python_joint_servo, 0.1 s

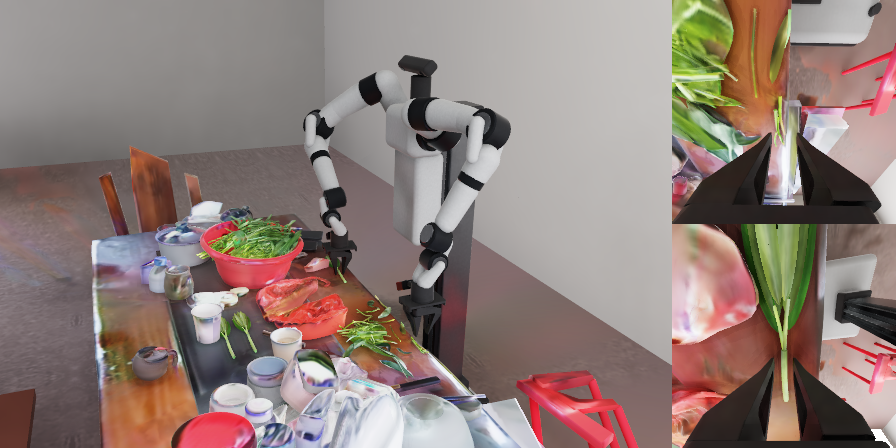R joints -58 27 -106 -104 -126 -54 -11, 218 -63 12, 0 0 -100, -99 11 0, 22. L joints -35 97 -81 -110 -12 6 -29, 170 427 48, -2 1 -100, -100 -2 2, 30. Camera 845 1713 860, -31 -89 -34, -94 33 0
right.servo_j([-1.006, 0.477, -1.846, -1.816, -2.190, -0.941, -0.187])
right.gripper.move(0.022)
left.servo_j([-0.605, 1.700, -1.416, -1.921, -0.203, 0.112, -0.503])
left.gripper.move(0.030)

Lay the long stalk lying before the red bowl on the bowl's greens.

right.servo_j([-1.004, 0.480, -1.852, -1.813, -2.195, -0.933, -0.188])
right.gripper.move(0.014)
left.gripper.move(0.029)
